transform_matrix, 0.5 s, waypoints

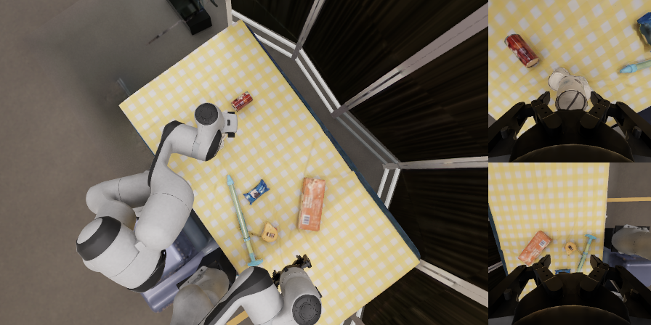R 334 -246 309, 1 -1 -100, -100 -3 -1, 85. L 370 308 137, 0 1 -100, -52 -86 -1, 85. Camera 368 93 1297, 2 4 -100, 85 -52 0
right matrix: 0.031 -0.999 0.010 0.334 -0.999 -0.031 -0.010 -0.246 0.011 -0.009 -1.000 0.309; gripper: 0.085
left matrix: 0.856 -0.517 0.003 0.370 -0.517 -0.856 0.005 0.308 0.000 -0.006 -1.000 0.137; gripper: 0.085

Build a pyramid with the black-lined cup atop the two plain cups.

left matrix: 0.855 -0.518 0.000 0.368 -0.518 -0.855 0.009 0.307 -0.004 -0.007 -1.000 0.214
